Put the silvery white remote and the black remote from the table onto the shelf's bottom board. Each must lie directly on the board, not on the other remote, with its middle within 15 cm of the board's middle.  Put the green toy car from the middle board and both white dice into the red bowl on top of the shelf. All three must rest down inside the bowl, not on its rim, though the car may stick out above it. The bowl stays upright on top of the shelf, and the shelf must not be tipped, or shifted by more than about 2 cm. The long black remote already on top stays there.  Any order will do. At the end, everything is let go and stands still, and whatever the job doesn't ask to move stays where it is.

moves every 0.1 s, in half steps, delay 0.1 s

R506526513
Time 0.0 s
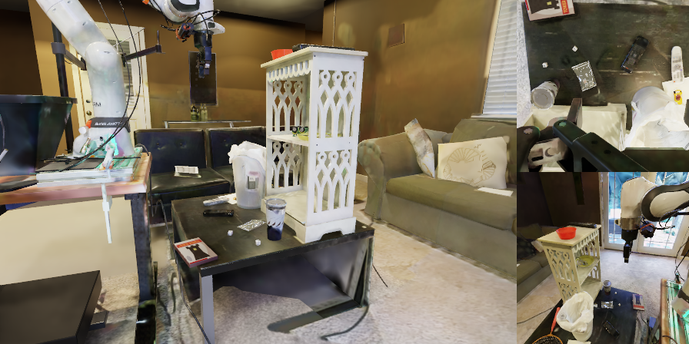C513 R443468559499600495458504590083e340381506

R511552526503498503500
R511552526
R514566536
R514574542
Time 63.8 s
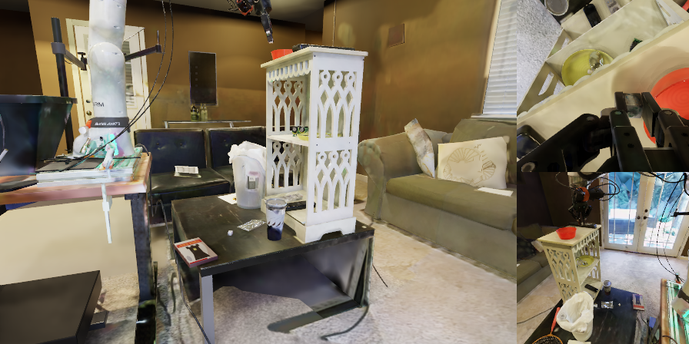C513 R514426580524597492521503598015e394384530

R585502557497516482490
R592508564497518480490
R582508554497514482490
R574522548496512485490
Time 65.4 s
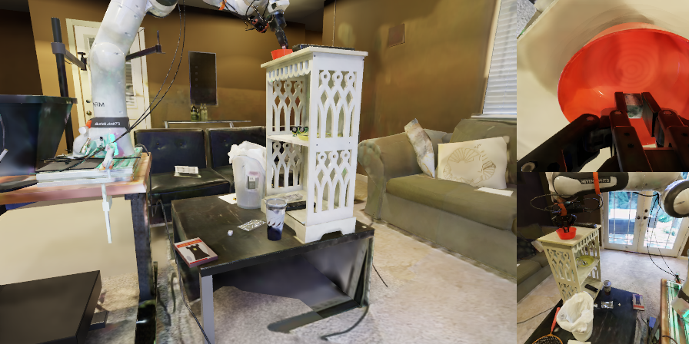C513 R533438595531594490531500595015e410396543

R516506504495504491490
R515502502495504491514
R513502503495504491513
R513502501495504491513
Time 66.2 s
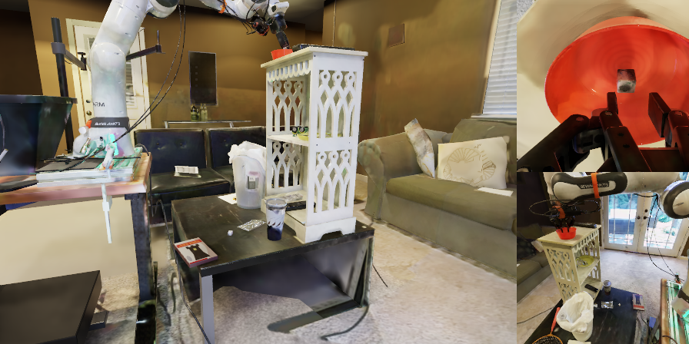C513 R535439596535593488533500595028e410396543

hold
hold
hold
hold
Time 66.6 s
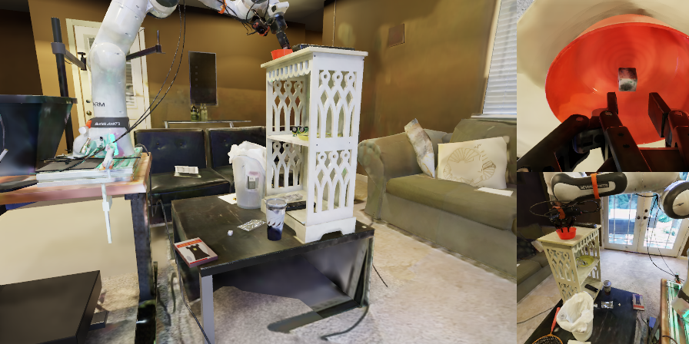C513 R536439596535593487533501594028e410396544

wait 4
R493470496
R485442492501498504500
R460420461503498510500
R436408433503496518500
R425432417504494522500
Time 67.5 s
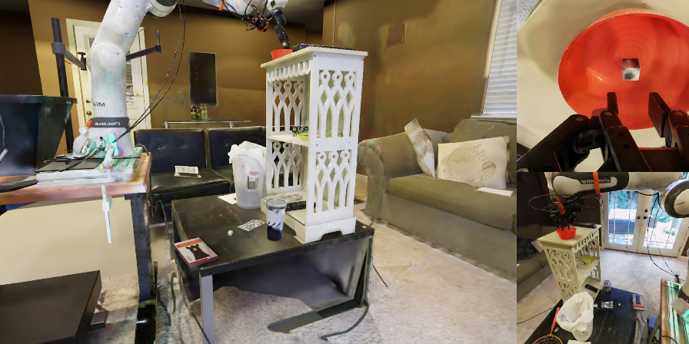C513 R534433594535593487534501594028e409395542

R423460411507492525500
R424488413507492525500
R436508435506492521500
R433524440506492523500
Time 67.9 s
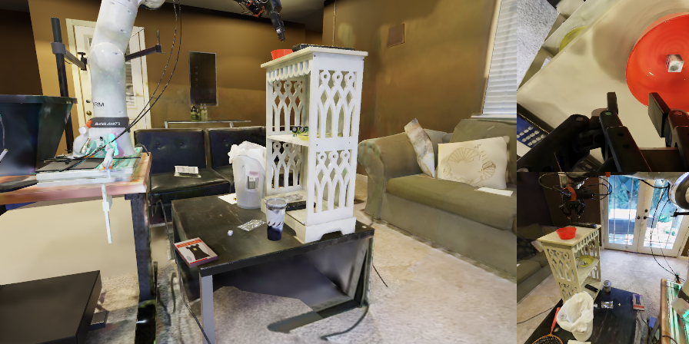C513 R526424581528595488533503594028e404389536

R428536443505492524500
R422542437505492526500
R434534448506492521500
R433544454506492523513
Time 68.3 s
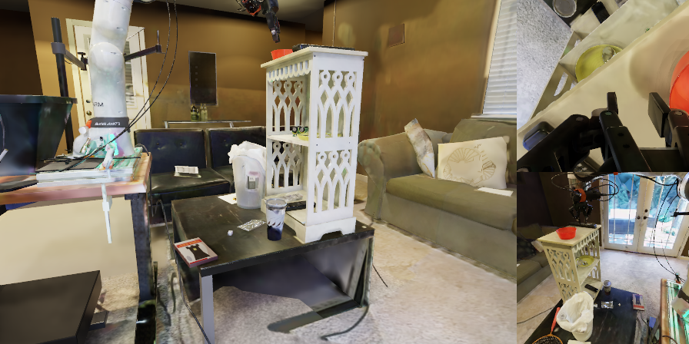C513 R519429572519597488531505595028e399386531

R433554461506492523513
R429568462505494526510
R442558470505494519500
R448564477505494517500
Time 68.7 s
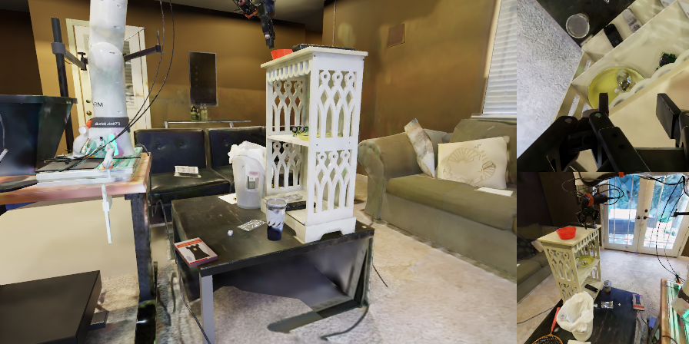C513 R512437565510599489529508595042e395383528

R455570481506494513500
R458582485507494510500
R466568489507496509500
R468572488508496508500
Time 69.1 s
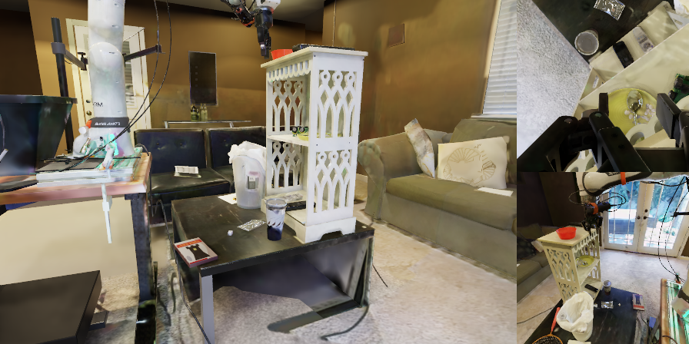C513 R507448562504599487528511595042e393382526

R470572488508496506500
R469580486508496506500
R474566489507496504500
R474568489507496504500
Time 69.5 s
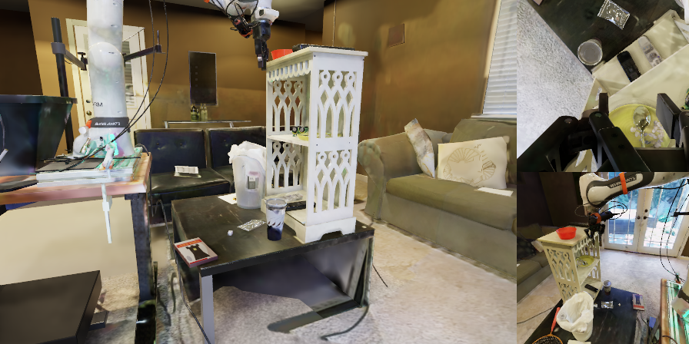C513 R504459559501599487528512595042e391382525

R475572490507496502500
R474580489507496502500
R476566490507496502500
R478568487507498502500
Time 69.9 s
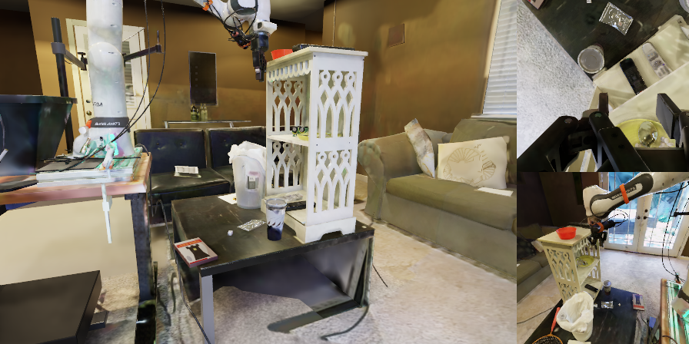C513 R501471557500599487527512596042e391381524

R480570487507498502500
R479580485507498502500
R482566488507498502500
R485570490507498502500
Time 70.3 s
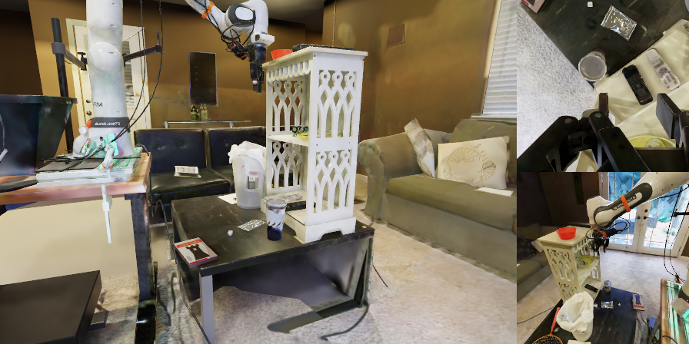C513 R499483555499599488527512596042e391381524

R487574491507498502500
R489586489507496502500
R492572492507498502500
R492576492507498502500
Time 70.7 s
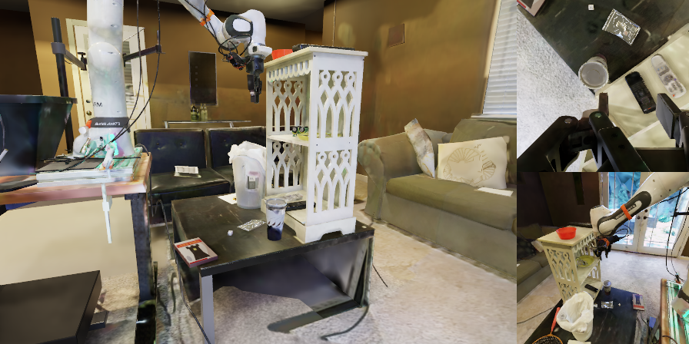C513 R496494552499599488527512596042e392382524

R492580492506498500500
R491588490506498500500
R493572491
R493576490
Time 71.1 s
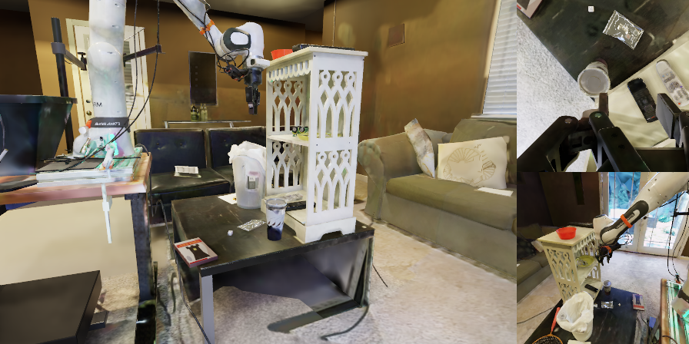C513 R494506550499599489526511596042e395383525

R495578489
R493588490
R495574491
R495578491
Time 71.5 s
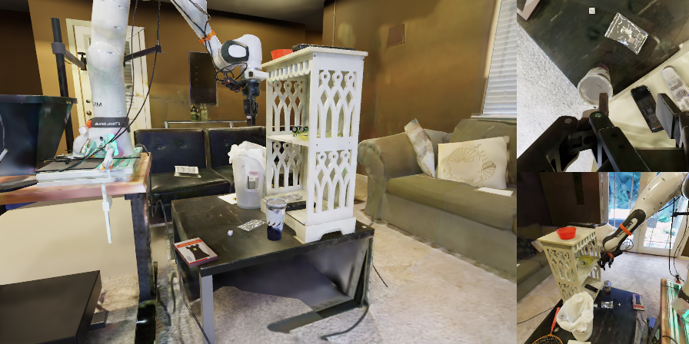C513 R492517548500599489526511596042e399385527

R495580489
R494588487
R495574489
R495578489
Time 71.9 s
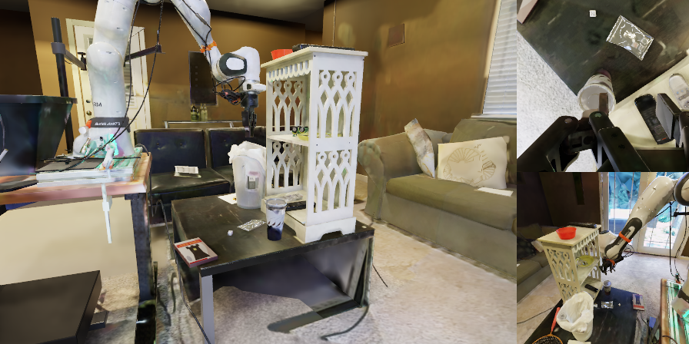C513 R490529546499599489526511596042e405388529

R495582489
R492590488
R495576489
R492580488506500500500
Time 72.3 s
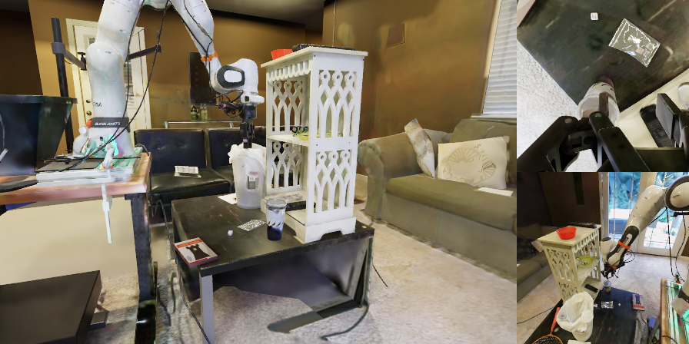C513 R488541544499599489526511596042e411393531

R492582488506500500500
R490590488506500498500
R492576492
R490580493506498500500
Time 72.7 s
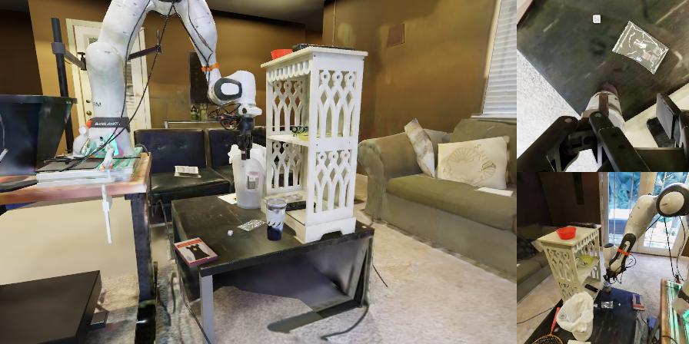C513 R486552541500599490526510596042e417398533

R488584493506498500500
R487592491506500500500
R490578494506500500500
R488582493506500500500
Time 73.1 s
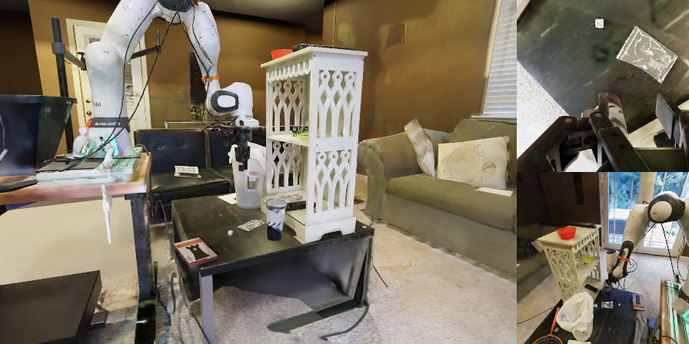C513 R484564539501600490525509596042e423404534

R488586495508500500500
R488592493508500498500
R492580494506500498500
R492584492506500498500
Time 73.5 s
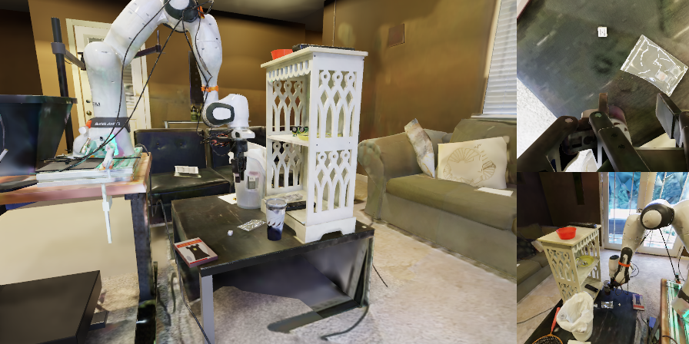C513 R480575537502600491525508596042e429412535

R492588494506500498500
R492596494508500498500
R495582495508500498500
R492588494508502498500
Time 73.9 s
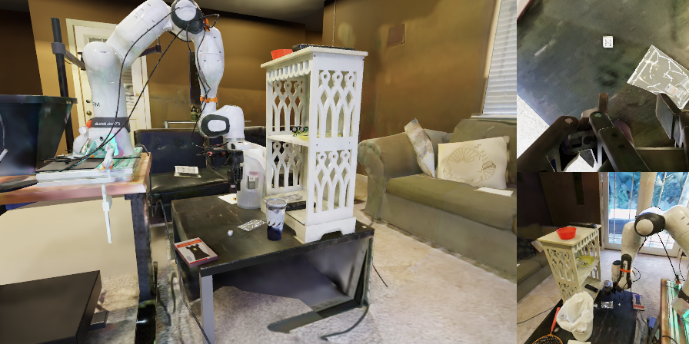C513 R476586534503600492525507597042e434420535

R492590492508502498500
R490594493508500498500
R492584494508500498500
R493578496507500496500
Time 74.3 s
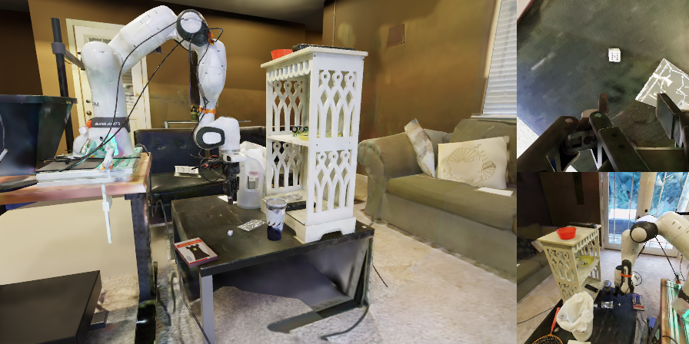C513 R473597532503600494525505597042e439430533

R496568499507500496500
R498558501505500496500
R499552502506500498500
R501544504506500498500
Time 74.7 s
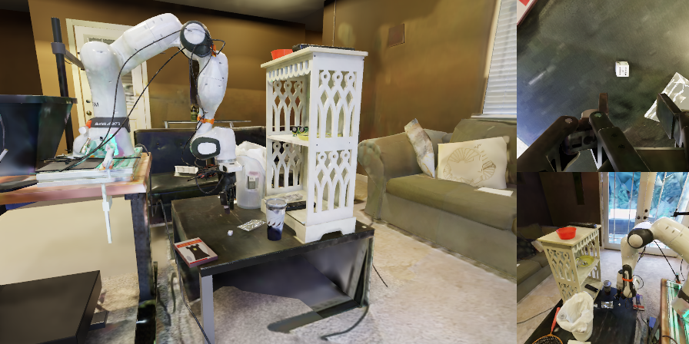C513 R470605530505600495524504597042e442439532

R504538505506502498500
R505532505506502498500
R505530505506500498500
R505530505506500498500
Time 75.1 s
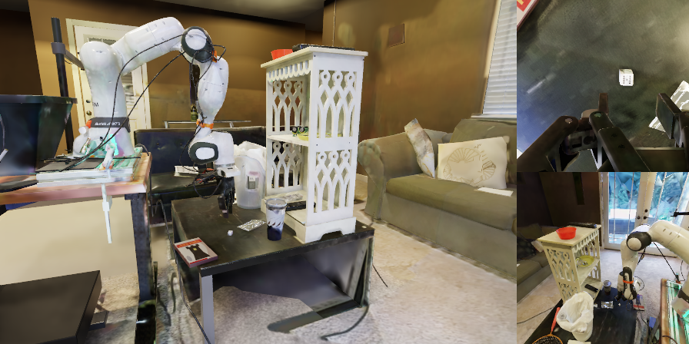C513 R468609529505600495525503597042e443443532

R503530503506500498500
R504526505
R506520507
R508516508
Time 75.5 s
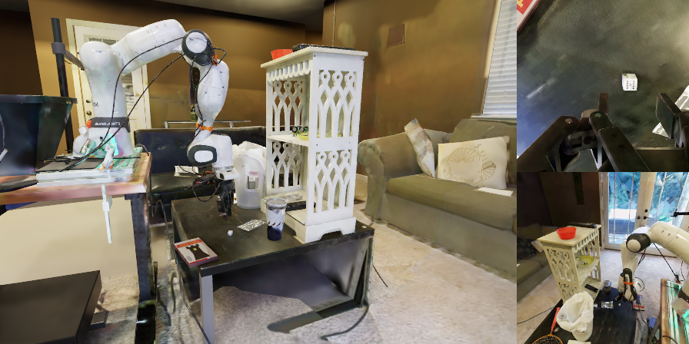C513 R468612528506600496524503597042e444445531

R511512509
R511510509
R509510510
R508510506
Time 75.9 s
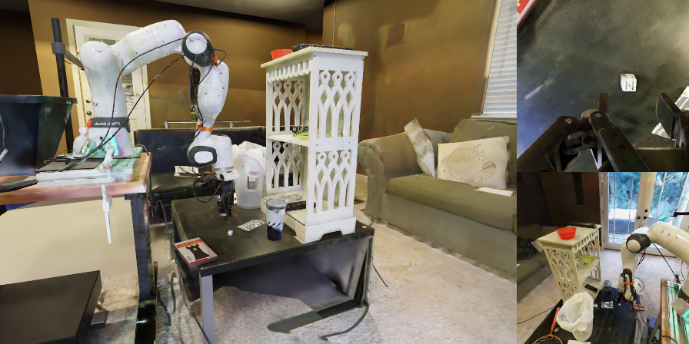C513 R468612529506600497524502597042e444446530

R505508503
R502506499
hold
hold
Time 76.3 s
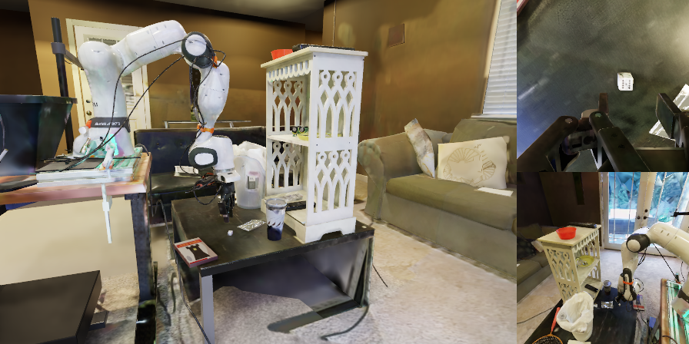C513 R469613529506600498524500597042e445447528

hold
hold
hold
hold
R501522502
